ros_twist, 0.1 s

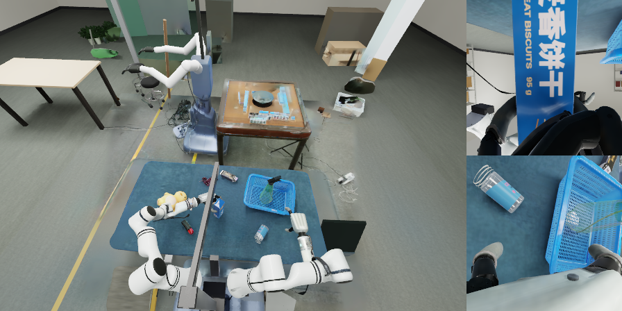R 328 -393 201, 43 39 -82, 88 1 47, 106, tips 0 67 144, -10 161 153, -14 80 84, -31 80 76, -48 86 70. L 408 18 161, -52 -80 -29, 83 -55 3, 46, tips 16 86 129, 34 131 146, 27 79 93, 41 82 81, 57 89 63. Camera -101 -62 1304, 64 0 -77, 2 -100 2

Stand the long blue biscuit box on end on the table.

right_twist: {linear: {x: 0.000, y: 0.000, z: 0.000}, angular: {x: 0.00, y: 0.00, z: 0.00}}
right_gripper: {position: 0.106}
right_thumb: {thumb_x: 0.000, thumb_y: 0.000, thumb_z: 0.000}
right_index: {index_x: 0.000, index_y: 0.000, index_z: 0.000}
right_middle: {middle_x: 0.000, middle_y: 0.000, middle_z: 0.000}
right_ring: {ring_x: 0.000, ring_y: 0.000, ring_z: 0.000}
right_little: {little_x: 0.000, little_y: 0.000, little_z: 0.000}
left_twist: {linear: {x: -0.019, y: 0.002, z: -0.044}, angular: {x: -0.15, y: 0.21, z: 0.06}}
left_gripper: {position: 0.000}
left_thumb: {thumb_x: 0.000, thumb_y: 0.000, thumb_z: 0.000}
left_index: {index_x: 0.000, index_y: 0.000, index_z: 0.000}
left_middle: {middle_x: 0.000, middle_y: 0.000, middle_z: 0.000}
left_ring: {ring_x: 0.000, ring_y: 0.000, ring_z: 0.000}
left_little: {little_x: 0.000, little_y: 0.000, little_z: 0.000}
